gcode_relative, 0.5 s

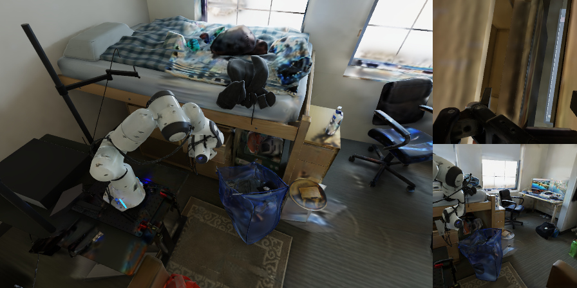R 579 -211 806, 90 28 -34, 32 9 94, 88. Camera -462 -648 1799, 69 24 -69, 33 -94 0

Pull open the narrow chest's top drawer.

M2
